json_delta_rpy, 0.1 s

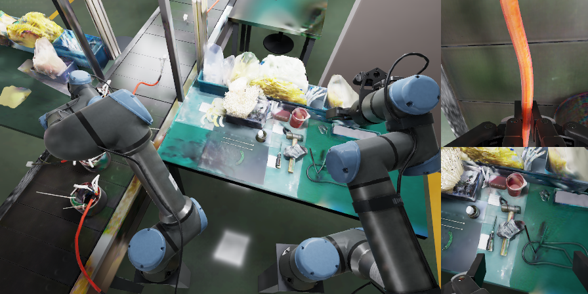R 370 -327 433, 49 0 -87, -1 -100 0, 87. L 502 681 70, -22 28 -94, -35 -92 -19, 10. Camera -148 36 1069, 53 2 -85, 5 -100 1

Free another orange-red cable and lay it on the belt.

{"left": {"position": {"x": 1.6, "y": -0.3, "z": -5.4}, "rotation": {"roll": -1.0, "pitch": -2.6, "yaw": -0.1}, "grip": 0.01}}
